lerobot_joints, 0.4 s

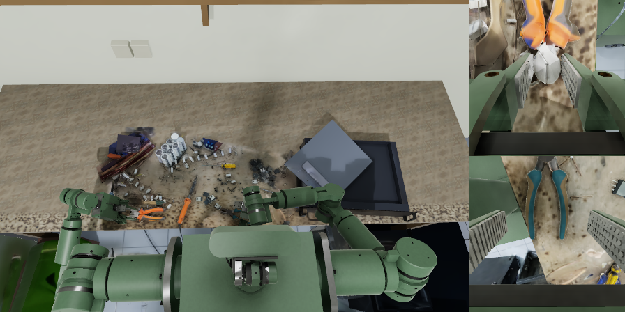R joints 148 -106 5 89 59 -103 -155, 245 -33 75, 0 0 -100, 97 -26 0, 83. L joints -74 -63 82 -126 -51 105 73, 261 466 22, 0 -34 -94, -100 0 0, 31. Camera -2 45 1283, 39 -3 -92, -2 -100 2
{"right_j1.pos": 148.3, "right_j2.pos": -105.8, "right_j3.pos": 5.5, "right_j4.pos": 89.4, "right_j5.pos": 58.7, "right_j6.pos": -102.7, "right_j7.pos": -154.7, "right_grip.pos": 97, "left_j1.pos": -73.7, "left_j2.pos": -62.5, "left_j3.pos": 81.7, "left_j4.pos": -126.5, "left_j5.pos": -51.1, "left_j6.pos": 104.6, "left_j7.pos": 73.3, "left_grip.pos": 36}

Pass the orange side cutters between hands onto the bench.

{"right_j1.pos": 147.6, "right_j2.pos": -105.3, "right_j3.pos": 4.2, "right_j4.pos": 88.8, "right_j5.pos": 58.1, "right_j6.pos": -101.1, "right_j7.pos": -154.9, "right_grip.pos": 100, "left_j1.pos": -73.7, "left_j2.pos": -62.5, "left_j3.pos": 81.7, "left_j4.pos": -126.5, "left_j5.pos": -51.1, "left_j6.pos": 104.6, "left_j7.pos": 73.3, "left_grip.pos": 55}
